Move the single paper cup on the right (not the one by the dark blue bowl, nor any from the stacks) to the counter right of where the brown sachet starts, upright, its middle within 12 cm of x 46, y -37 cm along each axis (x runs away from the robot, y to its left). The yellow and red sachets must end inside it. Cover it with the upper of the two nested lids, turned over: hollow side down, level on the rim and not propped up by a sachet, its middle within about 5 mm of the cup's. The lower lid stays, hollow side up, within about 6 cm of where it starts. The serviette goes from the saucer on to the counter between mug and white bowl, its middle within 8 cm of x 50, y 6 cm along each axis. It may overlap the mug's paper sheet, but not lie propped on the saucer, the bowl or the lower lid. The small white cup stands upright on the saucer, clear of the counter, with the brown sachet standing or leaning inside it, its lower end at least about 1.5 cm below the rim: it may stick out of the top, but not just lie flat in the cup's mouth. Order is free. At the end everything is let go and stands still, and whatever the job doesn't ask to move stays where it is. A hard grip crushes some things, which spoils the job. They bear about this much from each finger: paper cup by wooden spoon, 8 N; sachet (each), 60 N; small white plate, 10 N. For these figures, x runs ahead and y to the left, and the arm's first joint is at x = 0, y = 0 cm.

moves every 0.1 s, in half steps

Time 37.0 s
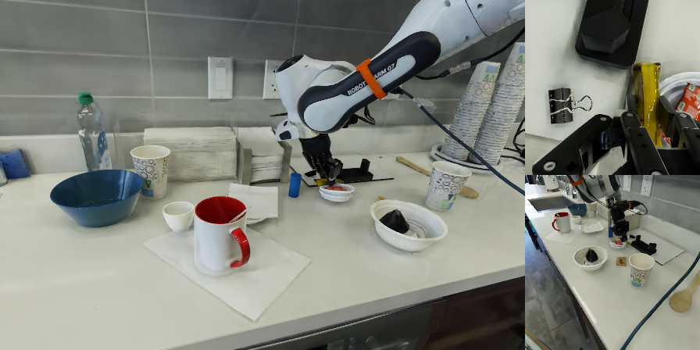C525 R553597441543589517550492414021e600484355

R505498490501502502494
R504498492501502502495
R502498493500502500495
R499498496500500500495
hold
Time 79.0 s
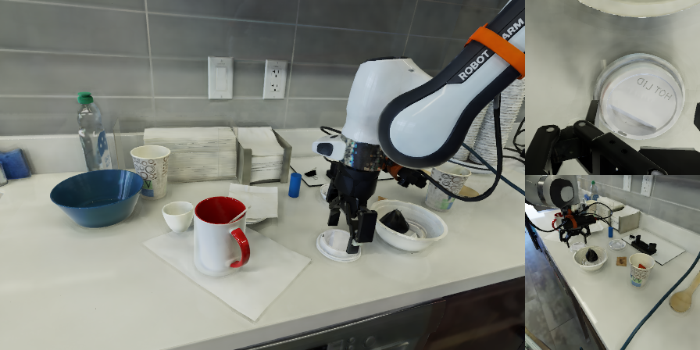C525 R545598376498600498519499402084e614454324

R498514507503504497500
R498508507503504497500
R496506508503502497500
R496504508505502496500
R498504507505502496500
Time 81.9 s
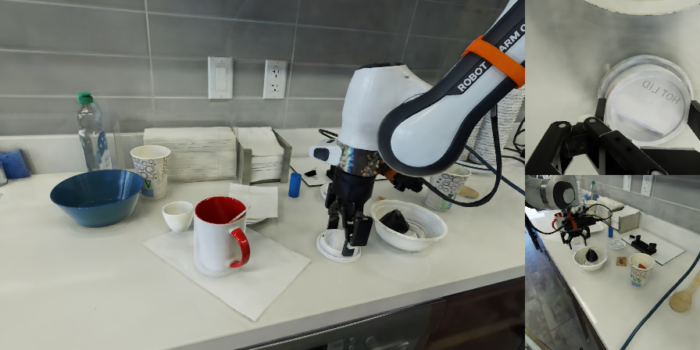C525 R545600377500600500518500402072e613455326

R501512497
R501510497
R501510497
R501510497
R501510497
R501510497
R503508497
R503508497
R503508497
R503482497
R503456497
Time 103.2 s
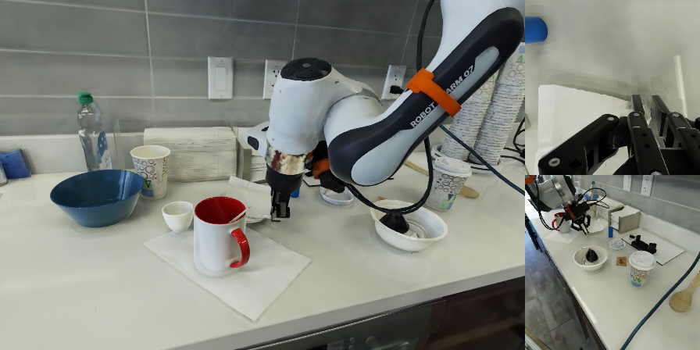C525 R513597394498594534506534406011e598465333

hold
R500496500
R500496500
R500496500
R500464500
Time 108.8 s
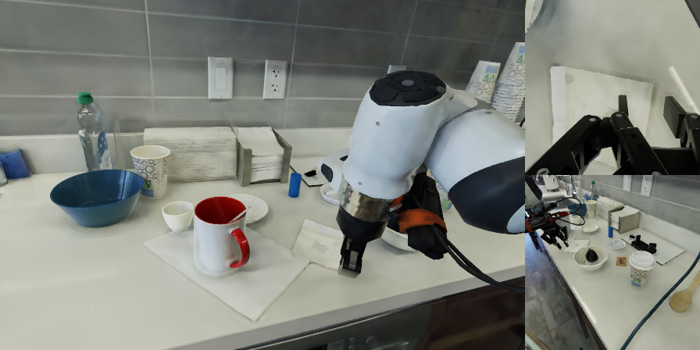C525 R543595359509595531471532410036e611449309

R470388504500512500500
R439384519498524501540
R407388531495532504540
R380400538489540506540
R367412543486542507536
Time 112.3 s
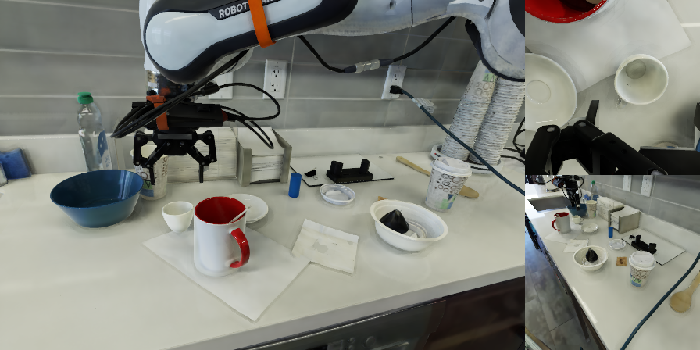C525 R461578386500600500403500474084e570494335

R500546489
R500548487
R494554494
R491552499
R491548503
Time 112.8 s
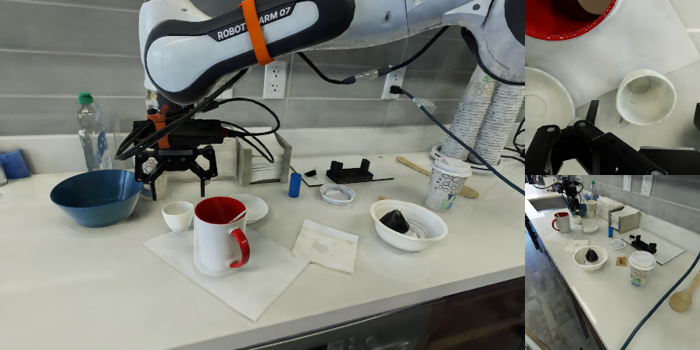C525 R462585383502600499404502473084e569495335

R491536505
R491530505
R489526506
R489524506
R489526506
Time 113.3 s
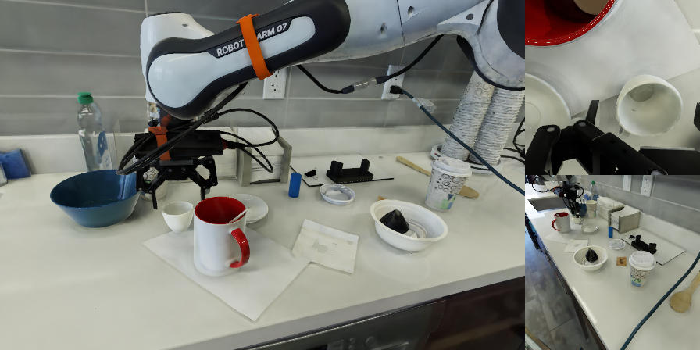C525 R463589383502600499404502473084e569497336

R489528506
R489528506
R492524507
R492518507
R492512507
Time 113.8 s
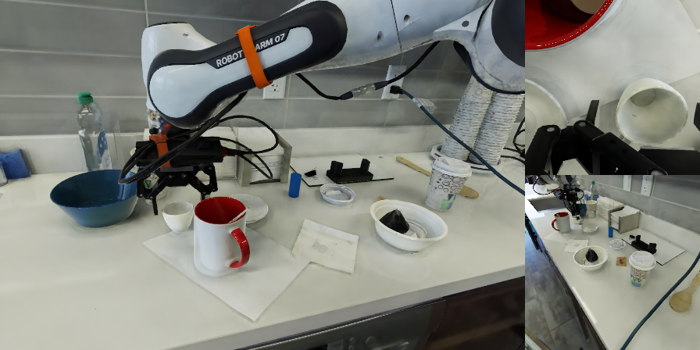C525 R463593383502600499404502473084e568498336

R489508506503500503460
R489508506503500503460
R491508505503500503460
R493506505503500501460
R499500504503500501460
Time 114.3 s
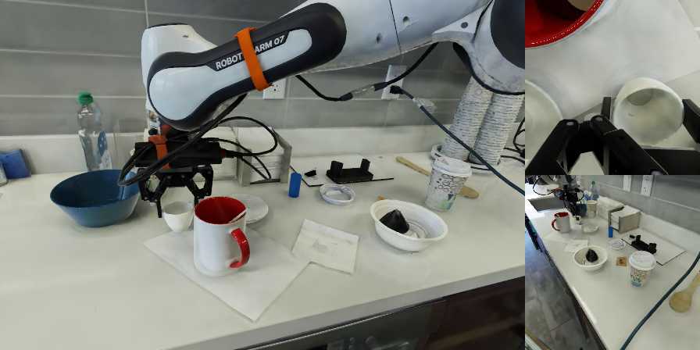C525 R462593383501600499404501473064e568498336

R499500504503500501460
R501500502500500500460
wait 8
R503472501
R503444501
R503416503
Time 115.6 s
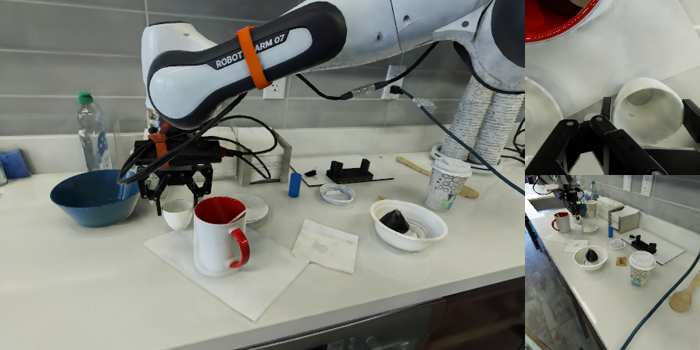C525 R461591384500600500404500474064e569497336

R505394502
R518376504
R532368508
R555366519
R578366530
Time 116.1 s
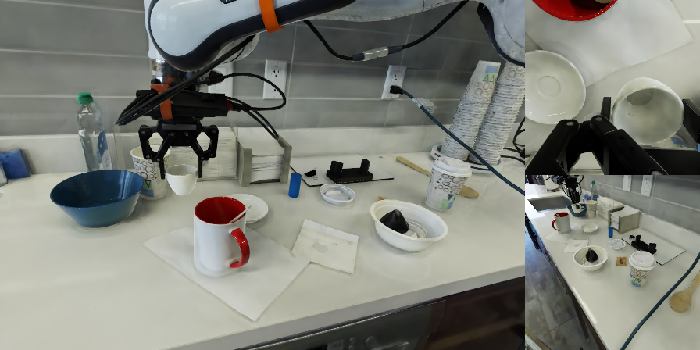C525 R464571388500600501403500476064e572489335

R606402541
R627438547497496499490
R628506540497494497490
R619560532497494499490
R604600525498494501490
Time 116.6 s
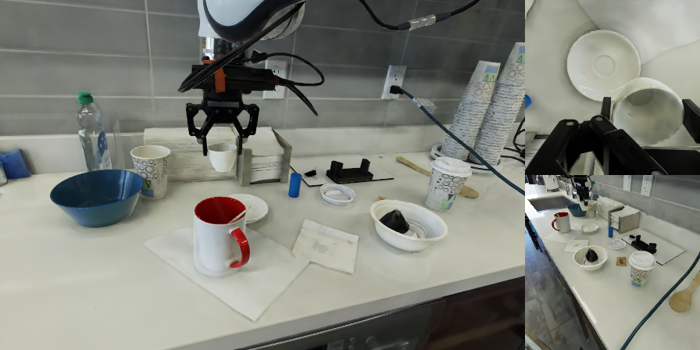C525 R484567399501600501403501476064e583478337

R594618520499494503490
R564580507499494503490
R539534495499494503490
R513496489499494504490
R500476487501492504490
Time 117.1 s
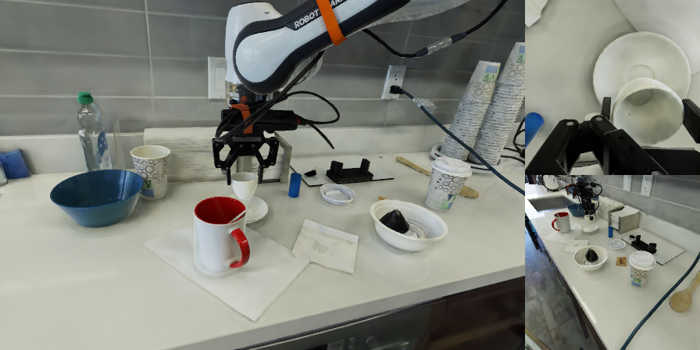C525 R494582403502600499403502476064e587476339

R498474488501494504490
R496478489501494504490
R497484491499494504490
R499492492
R501498496
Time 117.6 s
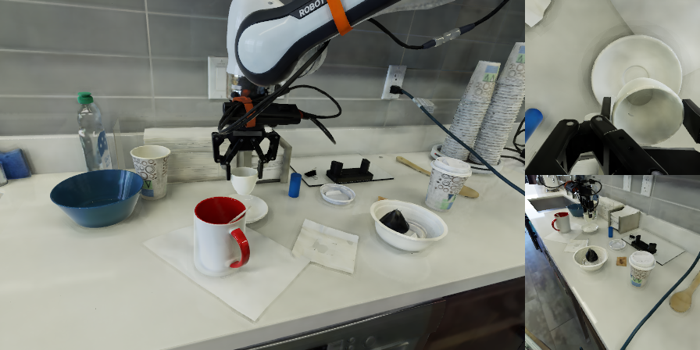C525 R494579401500600500404500473064e588474338

hold
R499504503
R499502504
R498502505
R497502503
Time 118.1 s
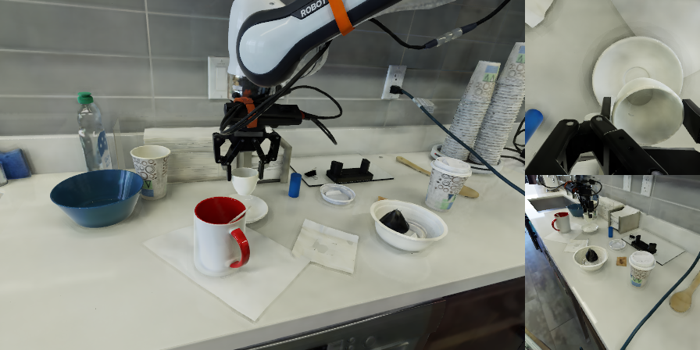C525 R494579401500600500404500473064e589474338

R496502501
R496502499
R496502499
R496502501
R496502501
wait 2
R497522503
R497538503
R499548503
R499544503
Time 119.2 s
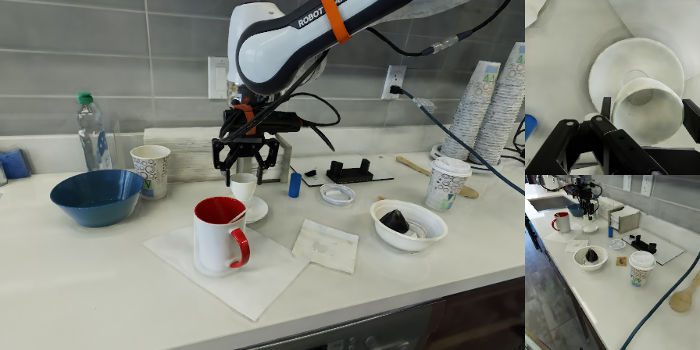C525 R493583401500600499404499473064e588475339

R501536504
R504528505
R505522507
R506520506
R506516506
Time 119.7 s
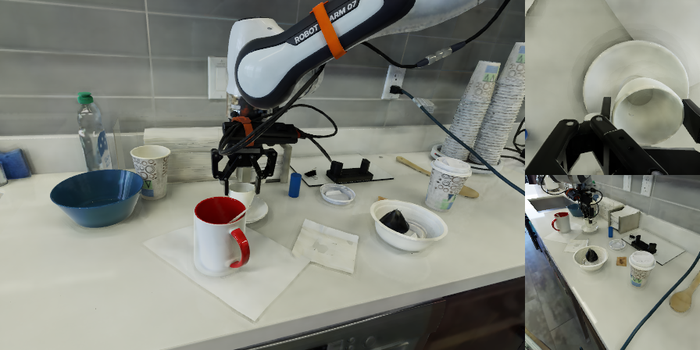C525 R493588400499600498404498473064e587478340

R506516506
R506518506
R509518507505500496490
R509514507505500496490
R509510507505500496490
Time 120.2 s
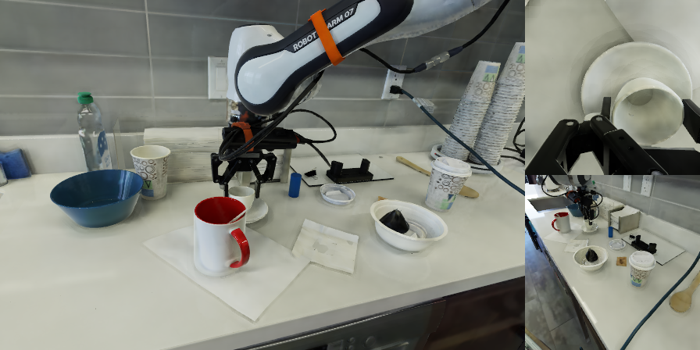C525 R493591400499600497404498473064e586479341

R509506507505500496490
R507504508505500496490
R506502506505500496521
R503502503505500496521
R504502501503500497521
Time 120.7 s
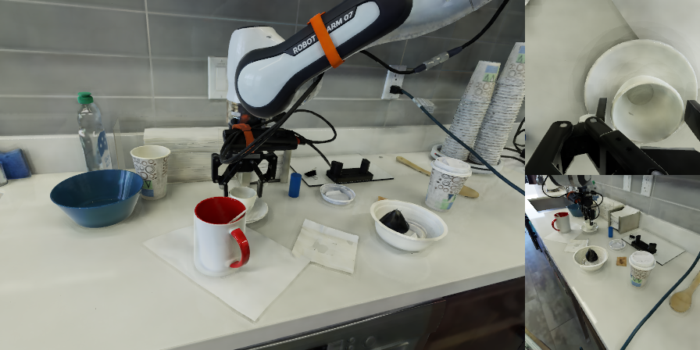C525 R493591401500600499404500473076e586479341

R503500501502502499513
hold
hold
hold
hold
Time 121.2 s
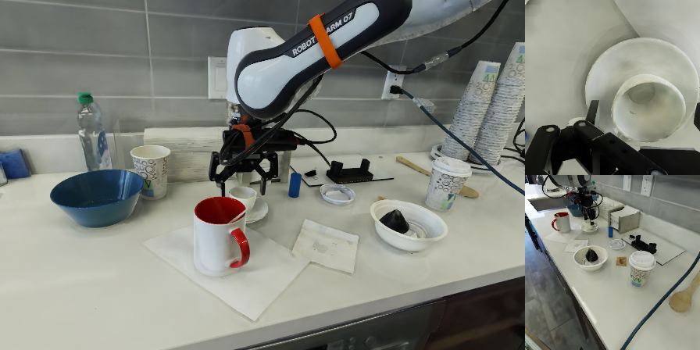C525 R494592402500600500404500474084e586479340

hold
hold
hold
hold
hold
R501498497
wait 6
R500466500
R500432500
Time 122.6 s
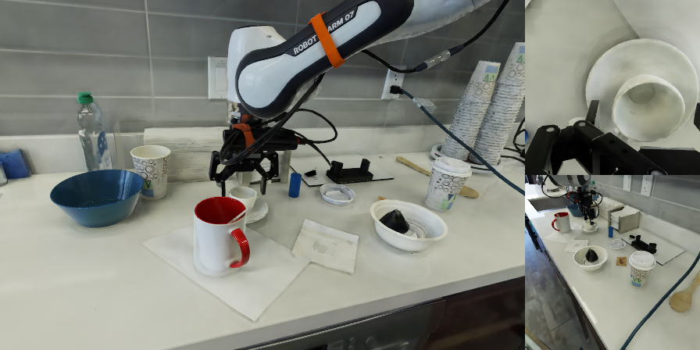C525 R494590402500600500404500474084e587478340

R525414504496492495500
R553408507490486491500
R596440515479472484474
R629476524472462480474
R648508529467456478477
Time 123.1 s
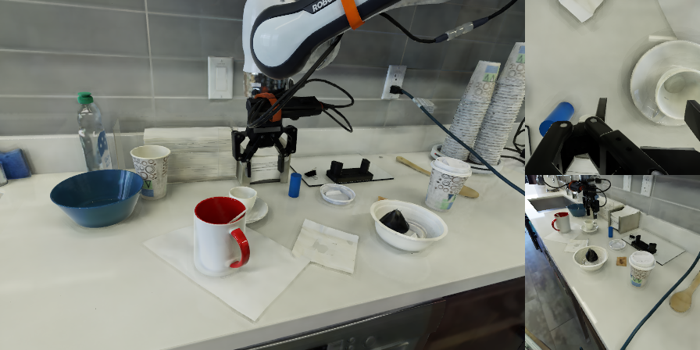C525 R508578406509599496408507462066e592472339

R654524528465454478488
R651528525463452479500
R647526525463452479500
R645524527465450478500
R645526534467450478500
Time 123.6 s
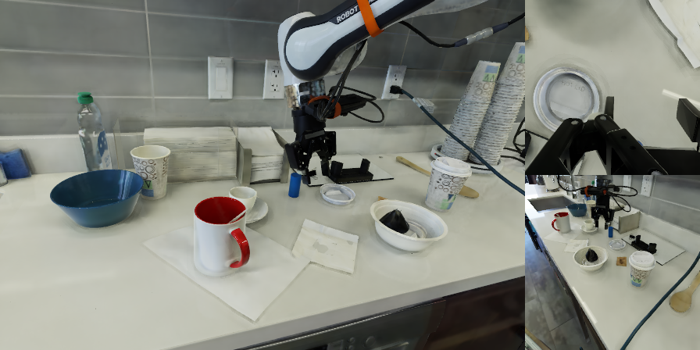C525 R540582412527594481423510437059e599473344

R645528538469450477500
R646528540466450476500
R646528542466450476500
R645526544466450476500
R643526545467450478500
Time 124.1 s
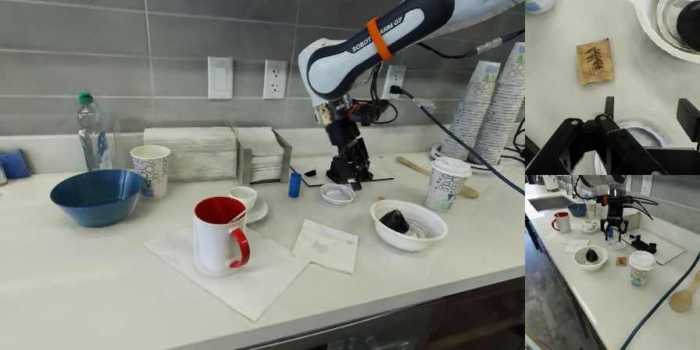C525 R568586418547585477444508418059e602475348

R645524544466452476500
R598518531473466484500
R550512516482480491500
R511504507488488496500
R497498503490492497500
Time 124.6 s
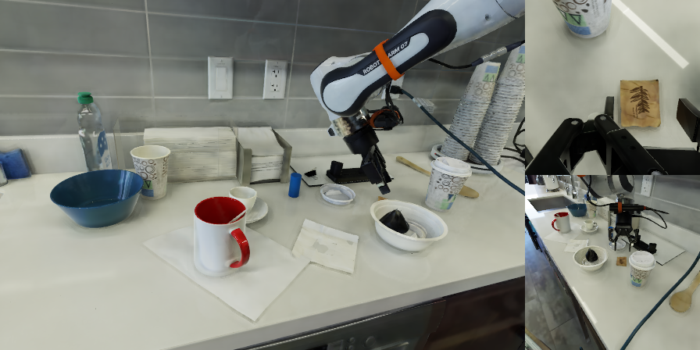C525 R586589423558578477460502408059e604478352

R492498503493494498500
R493498505493494498500
R494500506496496499500
R494500508
R496502508
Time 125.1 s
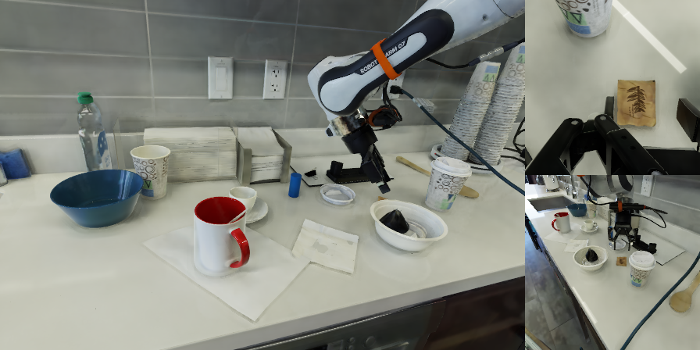C525 R586588423560577476463500407059e603478352

R500504506
R501504504
hold
hold
hold
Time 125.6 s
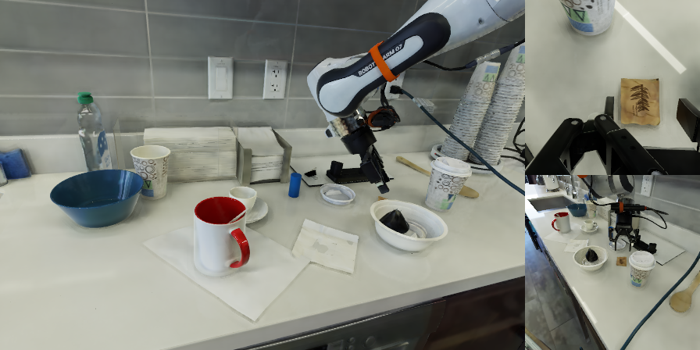C525 R586589424560577476463500407059e603480352

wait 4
R506516494
R512530492
R513540489
R511538490
R508540493
R504536494
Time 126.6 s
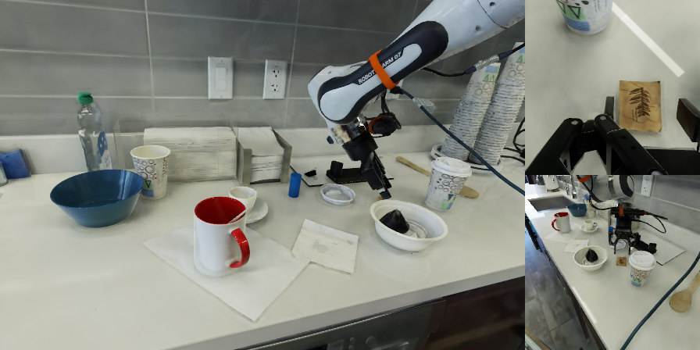C525 R588593423560575475463498407059e603481353

R505534496
R503532497
R503532497
R501532497
R502532499
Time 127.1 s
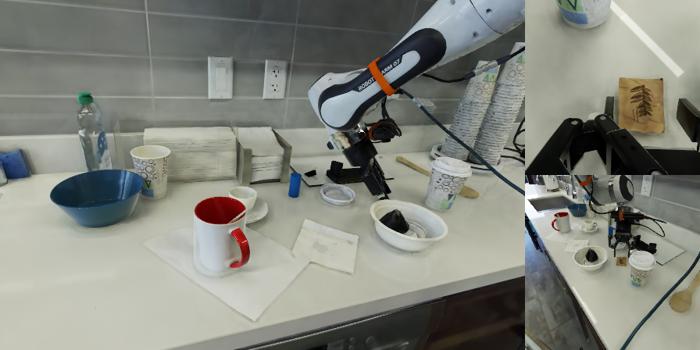C525 R588597422560576474463498407059e602482354

R500528500506502500500
R500522500506502500500
R500518500507502502500
R499514503507502502500
R499512503507502502500
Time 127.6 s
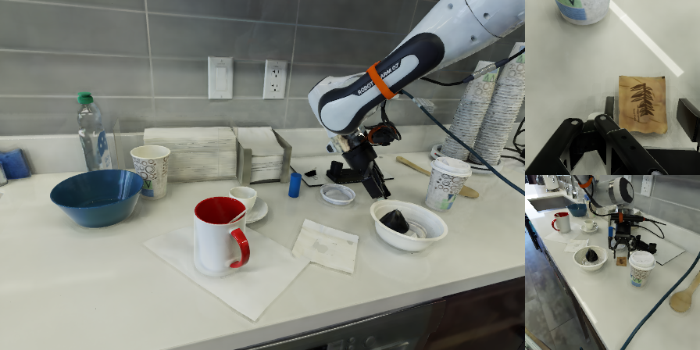C525 R588599422560575474463497407059e602483355

R498512501507502502460
R500510500504500501460
R501508497503500501460
R501504497502500499460
R501502497500500500460
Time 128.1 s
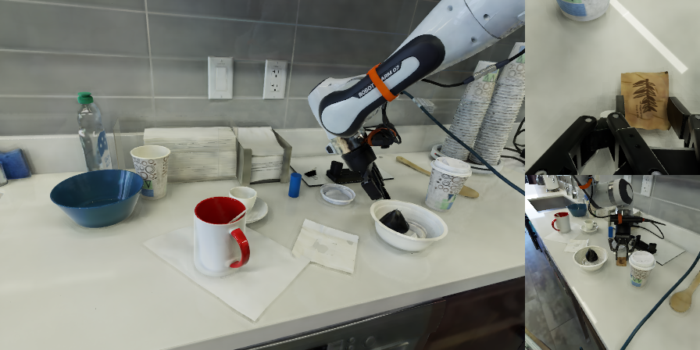C525 R588600422560576476463500407041e602483355

R501502497500500500460
R501502497500500500460
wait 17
R501466497
R501430497
R485396495498496507490
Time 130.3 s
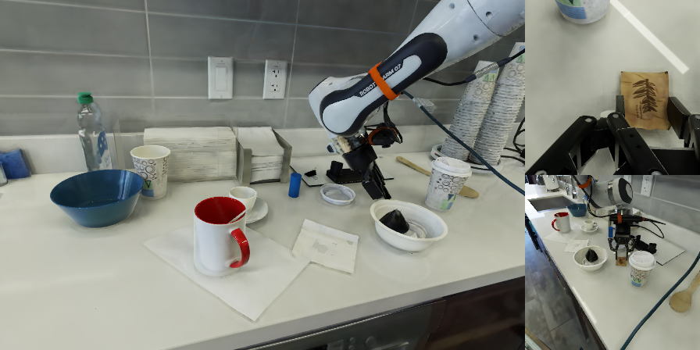C525 R588598422560576477463501407041e603481353

R470368492498492511490
R420376477492478530490
R377398463487464547490
R346426453485454558490
R335444452484450563490
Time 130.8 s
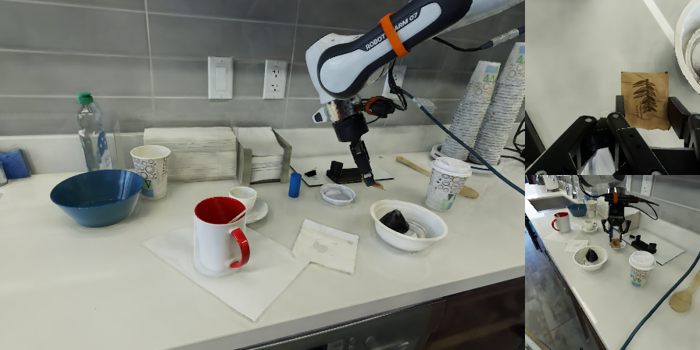C525 R569583419545588484480492402041e605471346

R335454452485448565490
R336456456485448567490
R337456460485448567490
R336452462485446567490
R335452465488446568490
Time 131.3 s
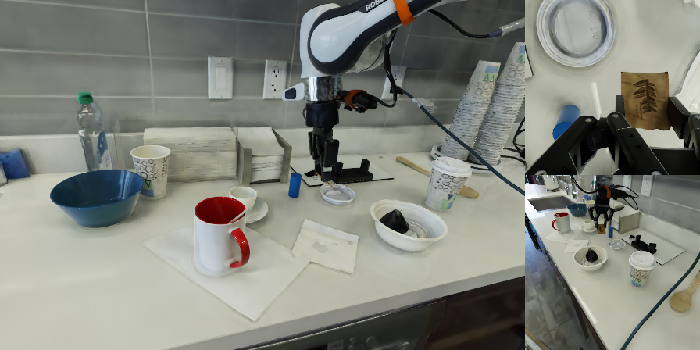C525 R536578409511598485517483403041e607466341

R331450466488446568490
R329452467488446568490
R326452468489444570490
R321456472487444570490
R314458477487444572490
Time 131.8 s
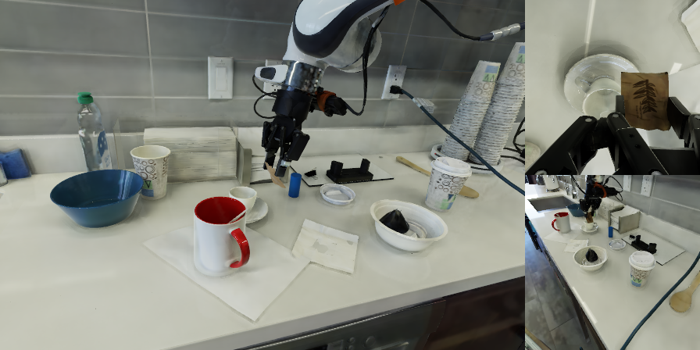C525 R509573400482596479550490414041e607467342

R361464496490460555490
R411472512492476537490
R451476524493488522490
R469474526495492517490
R474472522496494514490
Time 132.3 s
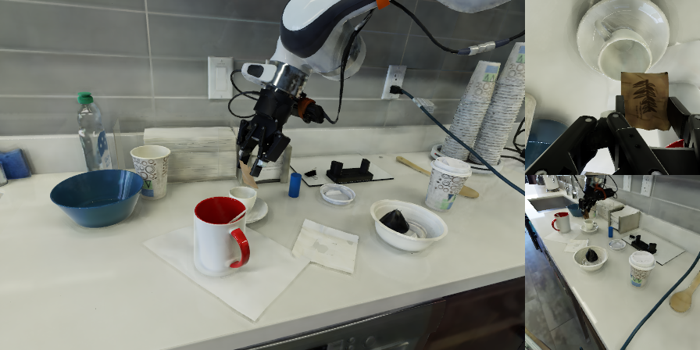C525 R495572397468590472563498422041e606473348

R475470519496494512490
R480474516497494510490
R488480513498496505490
R494488508
R499496503
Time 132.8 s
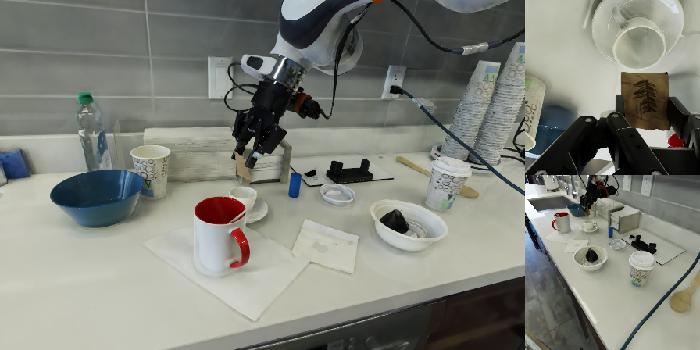C525 R492568400464588470564500424041e606474349

hold
R501502497
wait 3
R501518497
R501538496
R501552496
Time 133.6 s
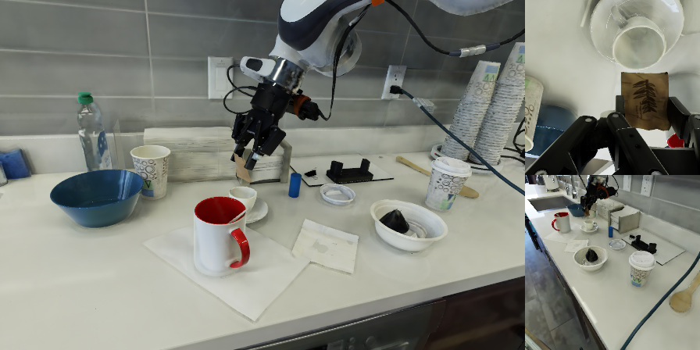C525 R492570399464588468565499424041e605475350

R502564499
R501552504
R503548508506502500490
R503542508508502499490
R505540509508500499490
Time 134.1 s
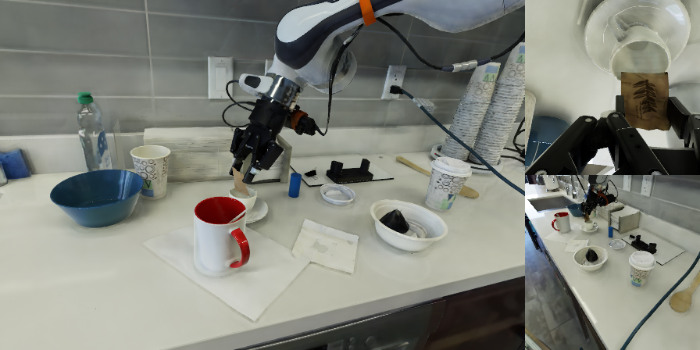C525 R491578398464587466565498424041e604479352

R505532507508500499490
R505530509508500499490
R505530509508502499490
R507532508509502497490
R506532506509502497490
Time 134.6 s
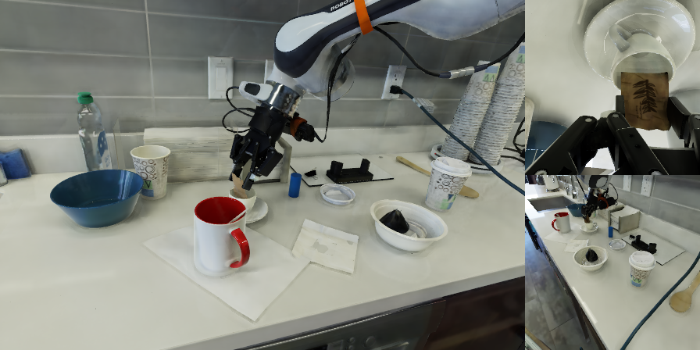C525 R491581398463587466565498424041e604480353

R506534506509500497490
R506528506508500497490
R507524508508500497490
R508518510509500497490
R508516510510500499490
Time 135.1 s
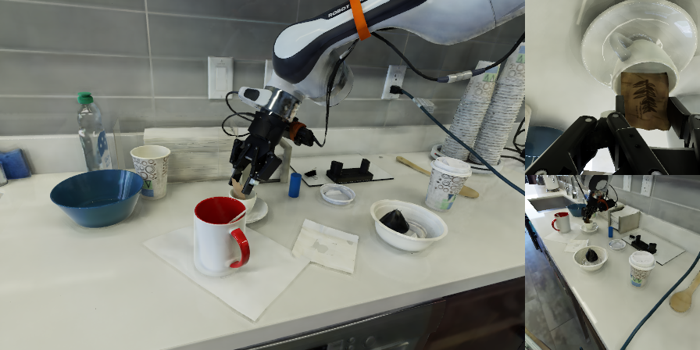C525 R491583398464587466565497424041e603481354

R508514510510500499490
R507514508509500497514
R508512506508500497510
R505508502506502498510
R504502501
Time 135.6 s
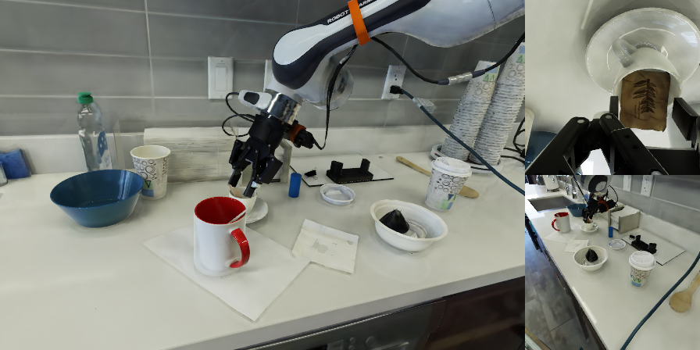C525 R491586399464588469565500424051e603481354

R506498500
R506494500
R506494500
R504494499
R503496497
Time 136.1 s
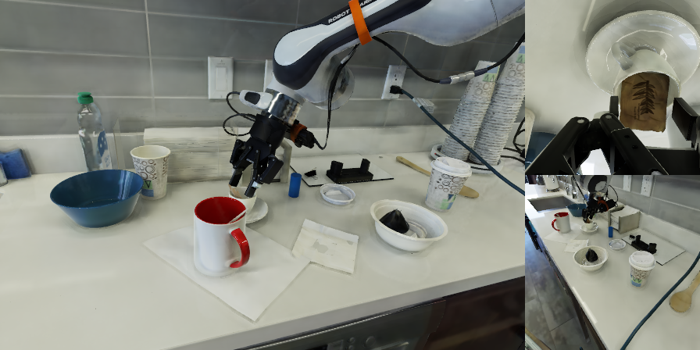C525 R492585399464588470565501424051e603480353

hold
hold
hold
hold
hold
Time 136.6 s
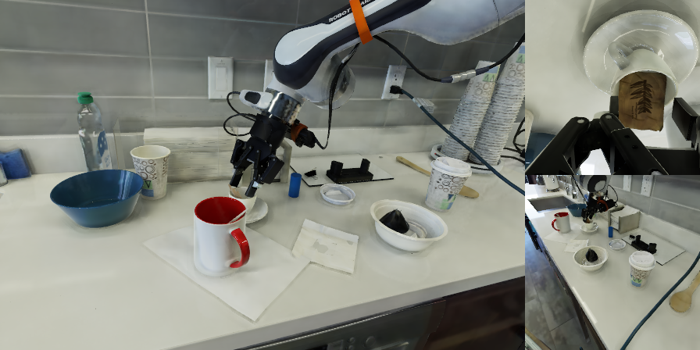C525 R492585399464589470565500424051e603480353

hold
R504476505
R508452510
R515430512
R520416508
R528406494494498500500
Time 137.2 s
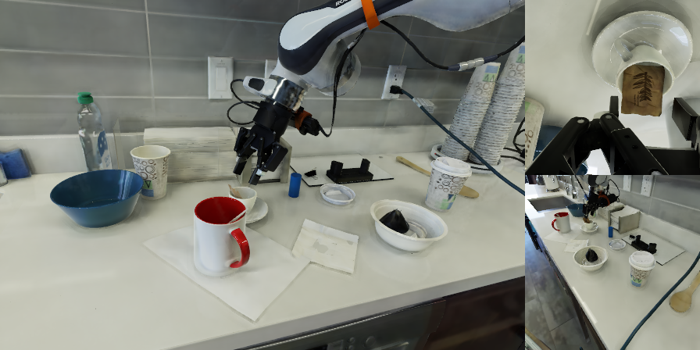C525 R494577402464589473564502423051e605476350

R531402481494498500500
R536402468492498501533
R540404458494498502533
R534434463494496502530
R525460468494496502521
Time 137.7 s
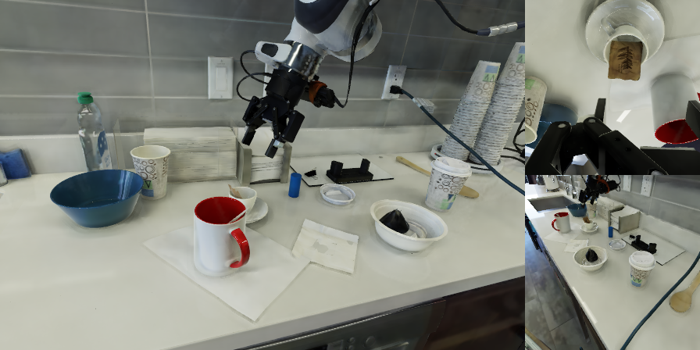C525 R499561400464589473563502422077e610467344

R515484476494496502511
R506494481494494502500
R501496485492494503500
R498494488493494505500
R497492491495496504500
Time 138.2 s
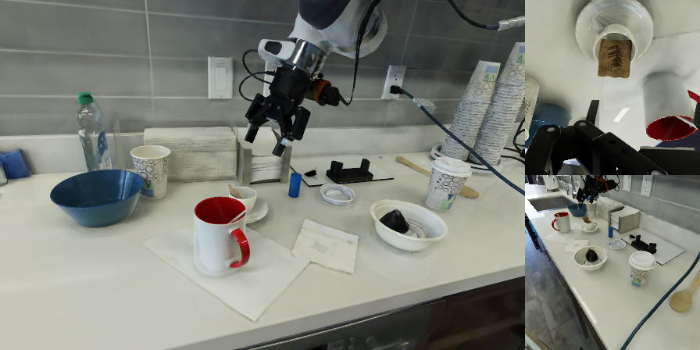C525 R501561398465589471564500423084e611466342

R496494495497496503500
R497496499
R496498499
R496498501
R495500504
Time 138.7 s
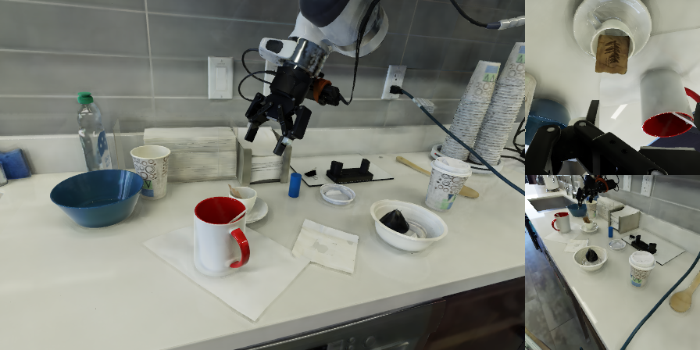C525 R501560397465589470565500424084e611466342

R495500504
R495500504
R495500504
R497500503
R497500503
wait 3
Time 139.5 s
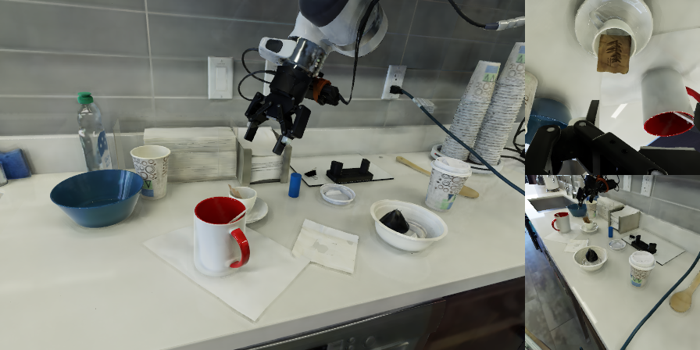C525 R501560397464588469565500424084e611466343

hold
hold
hold
hold
hold
